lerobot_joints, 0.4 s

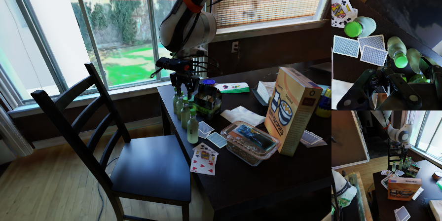R joints 11 31 -6 -104 4 134 73, 649 62 178, -1 1 -100, 94 35 -1, 54. Camera 95 396 514, 78 -33 -53, -44 -89 -8
{"j1.pos": 10.9, "j2.pos": 30.8, "j3.pos": -6.2, "j4.pos": -103.7, "j5.pos": 4.3, "j6.pos": 134.2, "j7.pos": 72.7, "grip.pos": 61}

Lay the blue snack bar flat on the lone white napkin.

{"j1.pos": 8.0, "j2.pos": 23.7, "j3.pos": -5.5, "j4.pos": -106.6, "j5.pos": 4.6, "j6.pos": 126.4, "j7.pos": 58.2, "grip.pos": 96}
